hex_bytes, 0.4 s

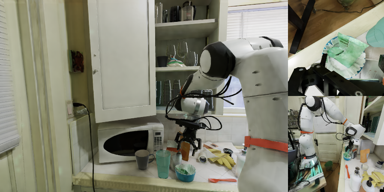R 231 417 761, -30 91 -29, -76 -4 65, 88. Camera 569, 0 10 99, 100 2 0

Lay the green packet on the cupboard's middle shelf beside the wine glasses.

7F18179D77F9801821000
